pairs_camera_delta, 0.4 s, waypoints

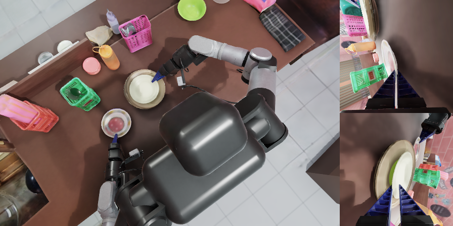R -78 -158 1052, -68 56 47, -46 18 -87, 17. L -260 112 1035, -8 -77 64, 4 64 77, 7. Camera 1062, 0 -16 -99

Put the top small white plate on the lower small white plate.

R: position x=+17 y=-9 z=-5 rotation rx=+5.1 ry=+6.4 rz=-1.8 grip=+1 | L: position x=+2 y=-5 z=-28 rotation rx=+5.1 ry=-0.6 rz=-0.3 grip=-7
